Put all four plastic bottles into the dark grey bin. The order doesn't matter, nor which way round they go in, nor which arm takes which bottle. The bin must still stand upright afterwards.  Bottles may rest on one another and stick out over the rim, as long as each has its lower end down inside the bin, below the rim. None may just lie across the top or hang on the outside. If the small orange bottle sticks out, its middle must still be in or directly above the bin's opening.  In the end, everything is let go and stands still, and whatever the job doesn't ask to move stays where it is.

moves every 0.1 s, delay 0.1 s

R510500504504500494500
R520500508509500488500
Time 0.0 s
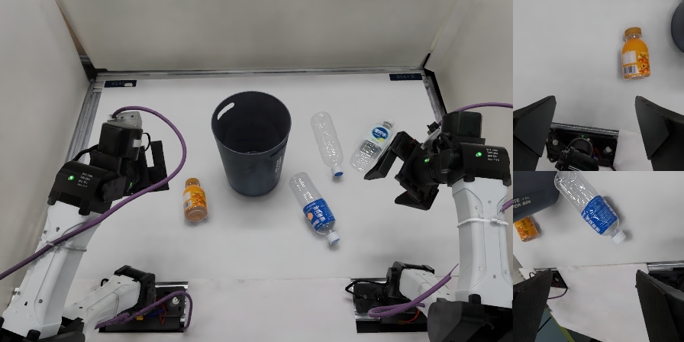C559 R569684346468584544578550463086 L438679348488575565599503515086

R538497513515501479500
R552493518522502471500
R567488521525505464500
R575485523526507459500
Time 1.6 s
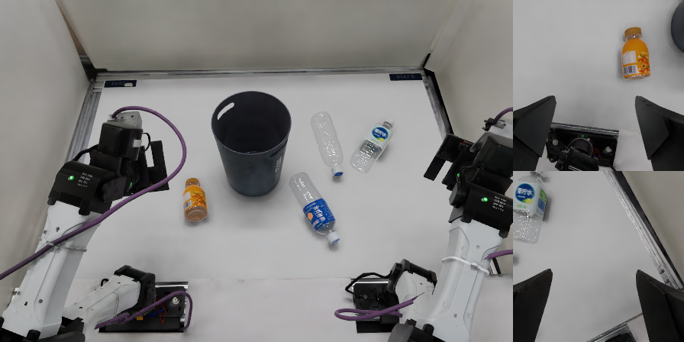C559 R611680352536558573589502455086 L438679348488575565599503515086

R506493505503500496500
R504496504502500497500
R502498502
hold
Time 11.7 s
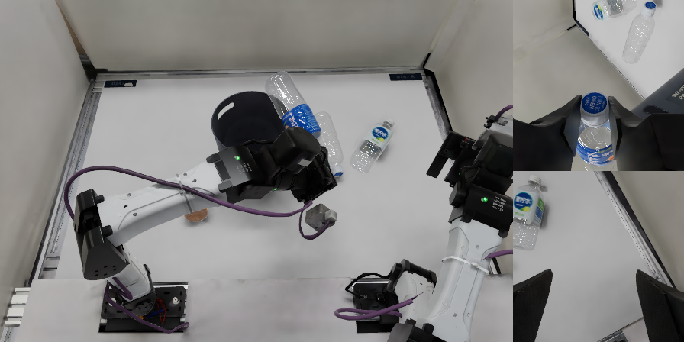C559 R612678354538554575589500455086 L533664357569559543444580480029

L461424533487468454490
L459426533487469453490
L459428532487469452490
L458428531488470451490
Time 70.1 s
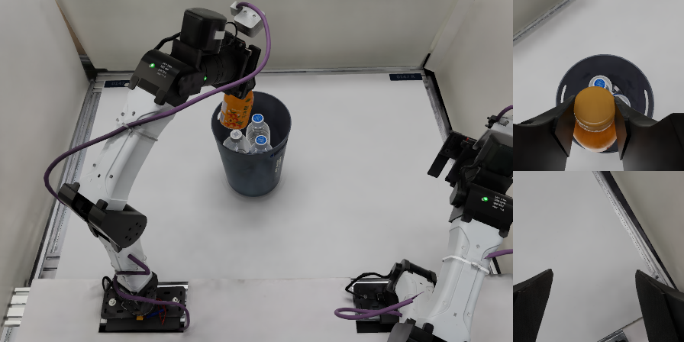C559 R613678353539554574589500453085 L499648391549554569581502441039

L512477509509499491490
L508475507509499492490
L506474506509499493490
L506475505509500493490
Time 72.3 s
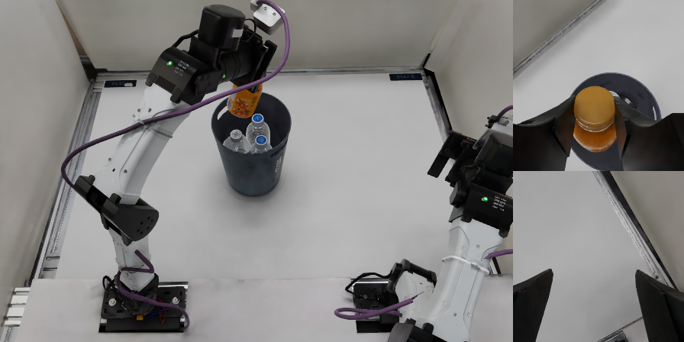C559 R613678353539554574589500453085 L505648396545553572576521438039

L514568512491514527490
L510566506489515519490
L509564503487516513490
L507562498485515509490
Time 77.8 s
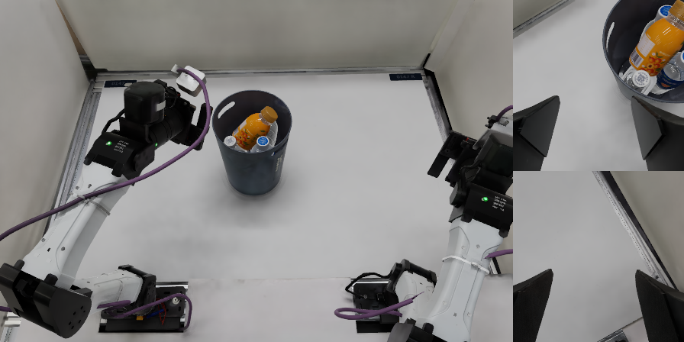C559 R613678353539554574589500453085 L464666379534544583589513456080

L496500502504498495505
L499499505503499496500
L502497505502500497500
L503497505502500497500
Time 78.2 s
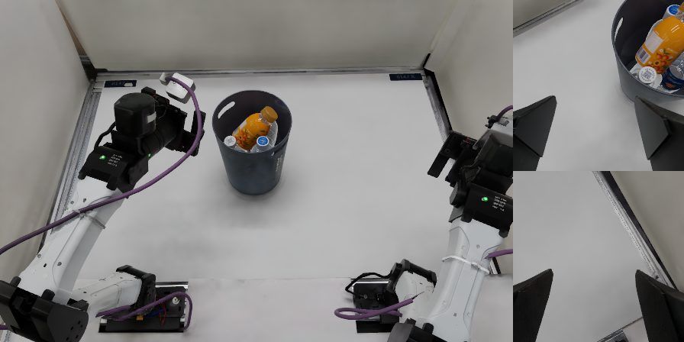C559 R613678353539554574589500453085 L462667379534541585590512458085

L503499504
L503499504
L502499504
L501499503
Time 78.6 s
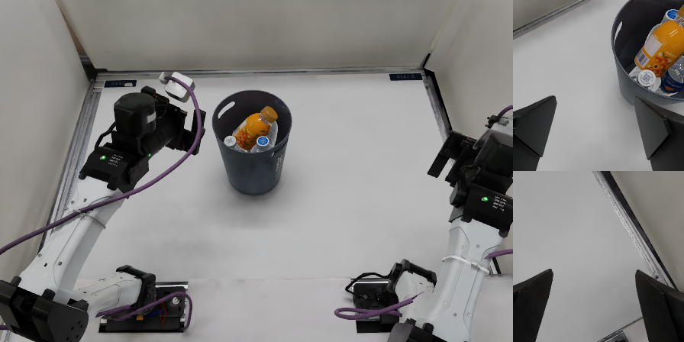C559 R613678353539554574589500453085 L463666379534539585590511459085

L501500502
L501502501
L500503501
L500503501
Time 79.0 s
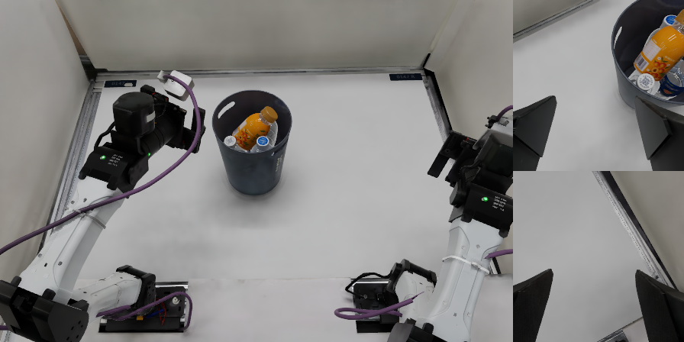C559 R613678353539554574589500453085 L463666380535538586590511459085

L500503500
hold
hold
hold
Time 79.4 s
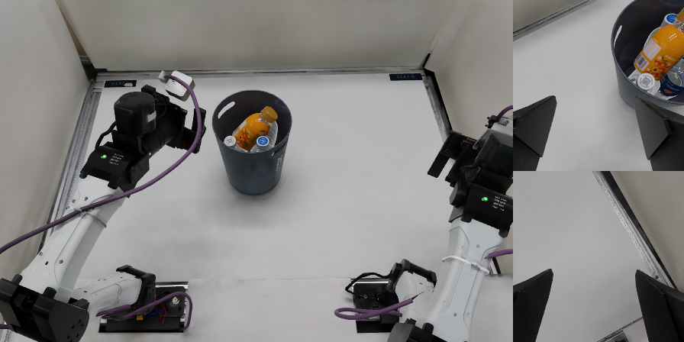C559 R613678353539554574589500453085 L463666380535539585590510459085

hold
hold
hold
hold
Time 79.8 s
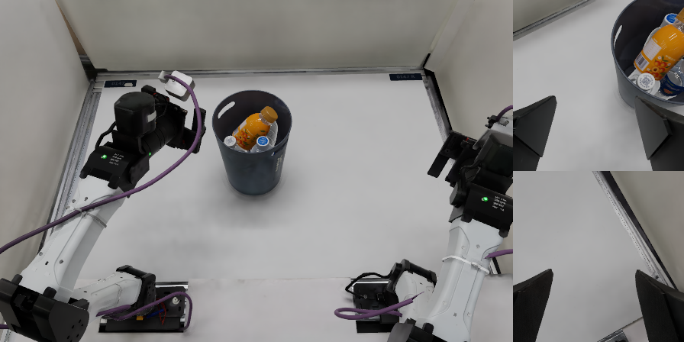C559 R613678353539554574589500453085 L463666380535539585590510459085

hold
hold
hold
hold
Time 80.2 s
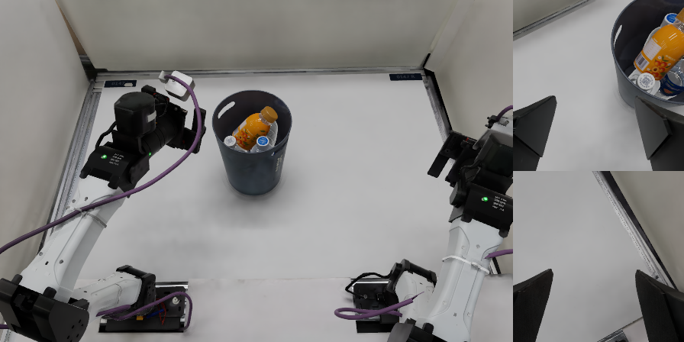C559 R613678353539554574589500453085 L463666380535539585590510459085

hold
hold
hold
hold
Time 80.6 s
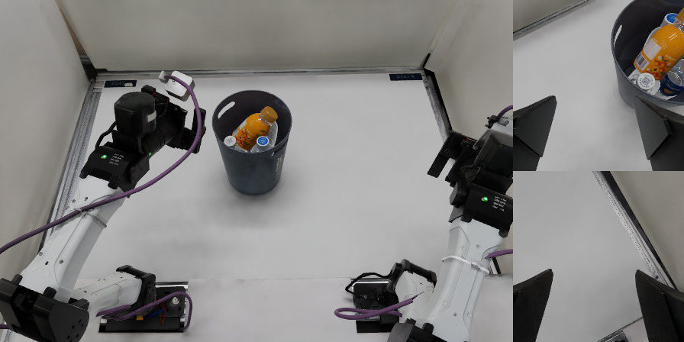C559 R613678353539554574589500453085 L463666380535539585590510459085

done
